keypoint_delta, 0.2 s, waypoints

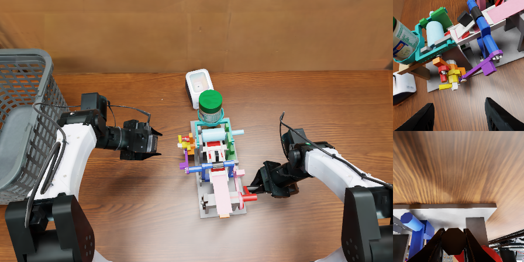R 169 808 243, -57 82 -8, 10 -3 -99, 19. L -116 672 327, 78 60 17, -8 36 -93, 48. Camera 866, -1 88 48, 100 1 0

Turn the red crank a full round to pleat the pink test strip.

R501440507499499494497501518 L501500500499499505499502497
